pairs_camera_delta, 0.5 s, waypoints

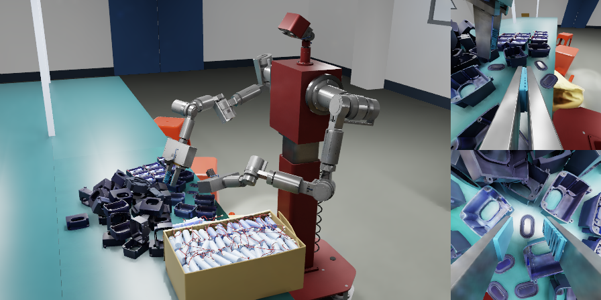R -226 127 1924, -32 95 3, -67 -25 70, 40. L -98 135 1902, -61 9 79, 76 -21 61, 0. Camera 840, 0 -94 -34

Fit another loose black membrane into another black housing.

R: position x=-7 y=+6 z=+1 rotation rx=+0.6 ry=+1.7 rz=+0.8 grip=-1 | L: position x=+8 y=-2 z=+21 rotation rx=+5.5 ry=-2.6 rz=+3.1
